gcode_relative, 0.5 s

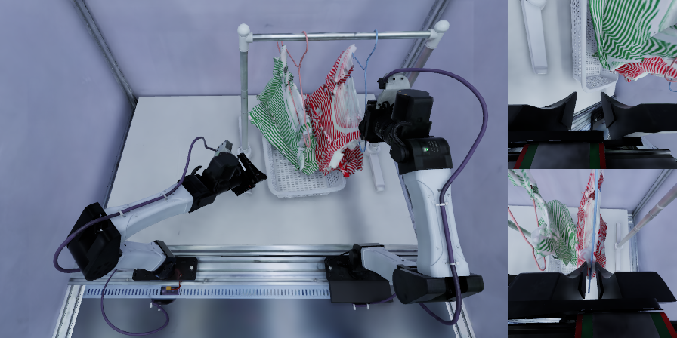R 309 -284 360, 86 8 -50, 8 -100 -1, 17. L 248 11 168, 61 -55 -57, 10 -67 74, 51. Camera -175 3 951, 51 2 -86, 0 -100 -2

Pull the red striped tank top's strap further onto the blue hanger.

T1 G91 G1 X-1.6 Y-3.5 Z-2.3 A0.3 B-0.6 C1.0 S13.7
T2 G91 G1 X0.0 Y0.0 Z0.0 A0.0 B0.0 C0.0 S52.0
